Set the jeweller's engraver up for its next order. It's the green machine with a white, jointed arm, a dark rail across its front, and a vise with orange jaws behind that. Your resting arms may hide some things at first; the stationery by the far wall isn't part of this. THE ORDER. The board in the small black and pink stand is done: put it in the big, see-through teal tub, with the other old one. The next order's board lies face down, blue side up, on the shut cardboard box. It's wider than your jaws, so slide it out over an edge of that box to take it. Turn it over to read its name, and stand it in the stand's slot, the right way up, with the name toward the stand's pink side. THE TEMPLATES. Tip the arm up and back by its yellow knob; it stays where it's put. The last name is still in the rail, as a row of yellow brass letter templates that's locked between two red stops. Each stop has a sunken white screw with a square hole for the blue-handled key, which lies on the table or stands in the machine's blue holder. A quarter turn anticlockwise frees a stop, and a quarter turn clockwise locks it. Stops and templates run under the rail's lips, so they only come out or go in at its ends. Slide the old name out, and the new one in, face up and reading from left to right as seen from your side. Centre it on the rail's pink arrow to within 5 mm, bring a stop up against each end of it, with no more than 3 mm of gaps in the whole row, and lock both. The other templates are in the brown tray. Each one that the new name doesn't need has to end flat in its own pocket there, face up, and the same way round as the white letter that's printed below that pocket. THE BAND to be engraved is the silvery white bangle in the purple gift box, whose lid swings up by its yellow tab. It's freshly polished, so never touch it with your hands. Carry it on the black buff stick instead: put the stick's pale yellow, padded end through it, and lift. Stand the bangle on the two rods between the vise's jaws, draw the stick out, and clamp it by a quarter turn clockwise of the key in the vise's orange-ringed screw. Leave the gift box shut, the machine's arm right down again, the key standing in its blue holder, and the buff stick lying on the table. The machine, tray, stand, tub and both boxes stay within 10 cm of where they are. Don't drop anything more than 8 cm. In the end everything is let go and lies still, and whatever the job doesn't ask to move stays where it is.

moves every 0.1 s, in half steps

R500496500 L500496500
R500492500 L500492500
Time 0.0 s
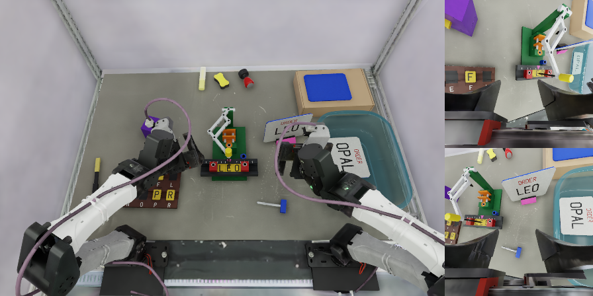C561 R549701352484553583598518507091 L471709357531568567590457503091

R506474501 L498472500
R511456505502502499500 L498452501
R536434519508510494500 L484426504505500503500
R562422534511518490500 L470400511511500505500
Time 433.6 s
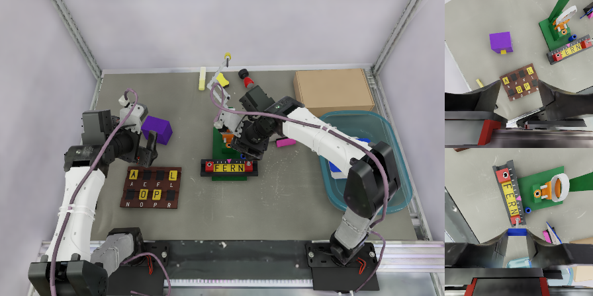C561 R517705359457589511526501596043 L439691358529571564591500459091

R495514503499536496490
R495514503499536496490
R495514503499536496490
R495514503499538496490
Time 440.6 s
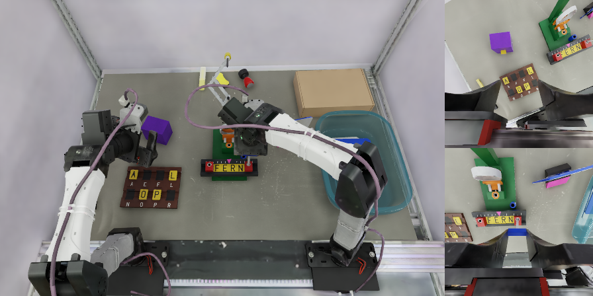C561 R518704361502590543600500495043 L439691358529571564591500459091

R502444499
R502450499
R508464500
R518474501504504493490
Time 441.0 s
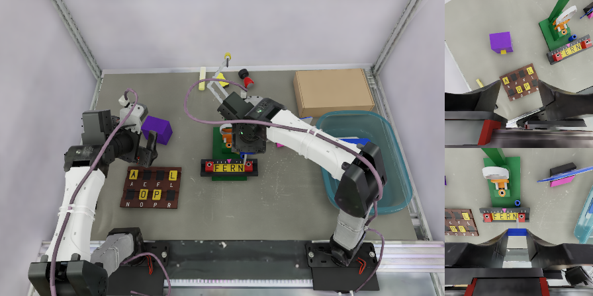C561 R515701360496591541600505497043 L439691358529571564591500459091

R520476503504504491490
R521476505507506489490
R519478507506506491490
R519486507506504491490
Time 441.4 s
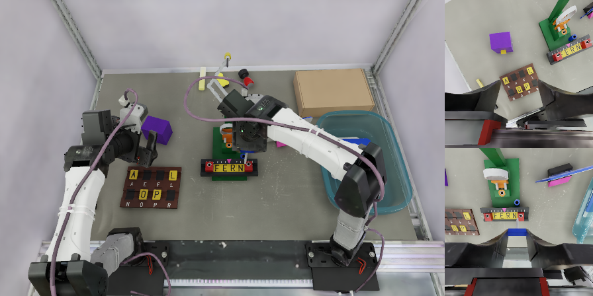C561 R516698360498591541600504496043 L439691358529571564591500459091

R516494504504504491490
R512498503503502495490
R505498503
hold
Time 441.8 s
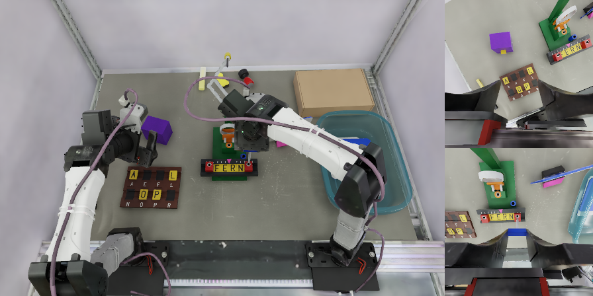C561 R518698360502590543600501495043 L439691358529571564591500459091

hold
hold
hold
hold
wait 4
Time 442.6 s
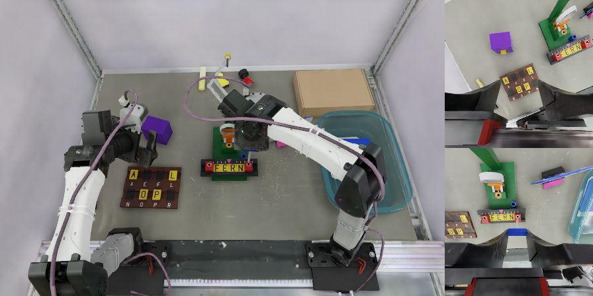C561 R518698361501590543600501495043 L439691358529571564591500459091

hold
hold
hold
hold
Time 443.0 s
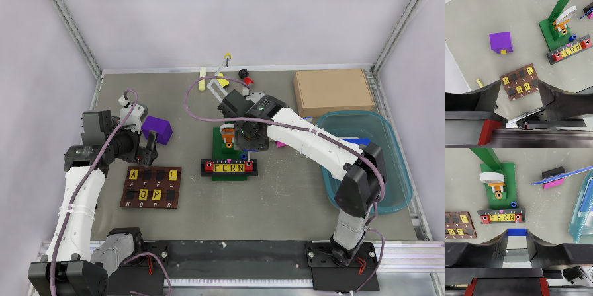C561 R518698361501590543600501495043 L439691358529571564591500459091

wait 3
R498496500
R498492501
R495486513500498500490
R490478524500496500490
R484484546499494498490
R480504561497492495490
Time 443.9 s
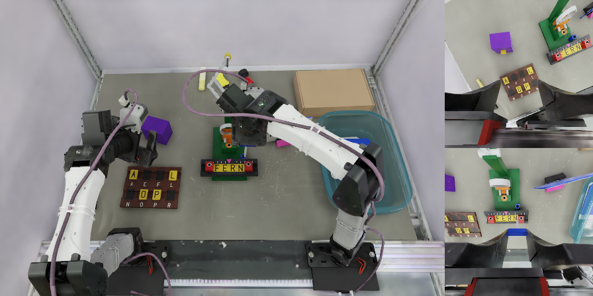C561 R515693364497589546600505497043 L439691358529571564591500459091

R488538557494492492490
R497560547492492490490
R498554531493494494490
R494546523499494498490
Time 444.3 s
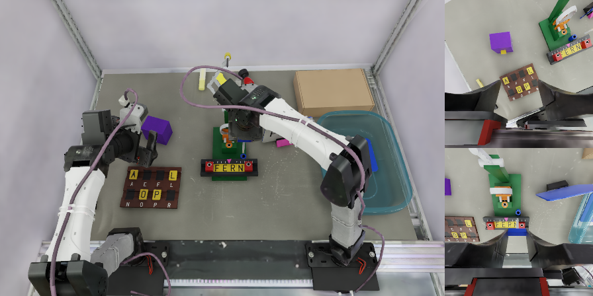C561 R514699369499590543600501499043 L439691358529571564591500459091

R496546517
R497548514
R497544514
R496542516
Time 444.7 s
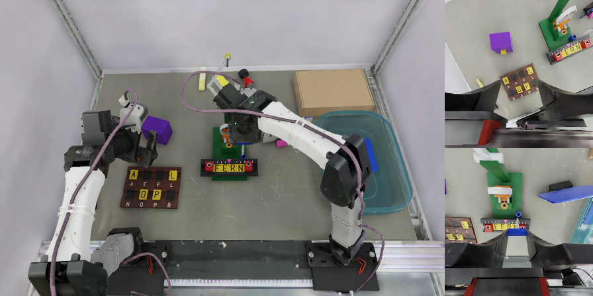C561 R513704370499590543600501501043 L439691358529571564591500459091

R499534514
R499528514
R499524512
R501522511
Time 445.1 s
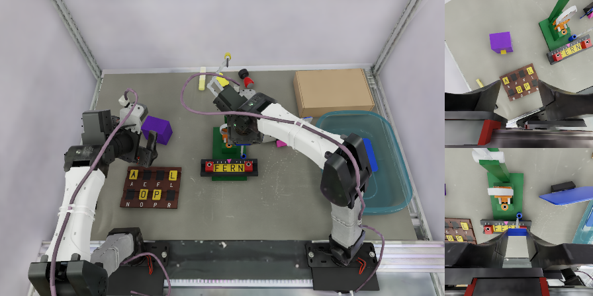C561 R513705370498590544600502501043 L439691358529571564591500459091

R504520509
R504520509
R504518509
R504518509
R504518507
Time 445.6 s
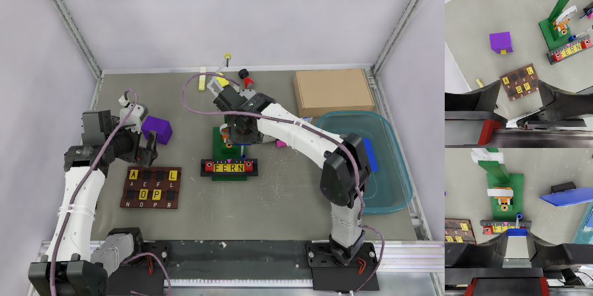C561 R513706371498590544600501501043 L439691358529571564591500459091

R503514505
R500508502
hold
hold
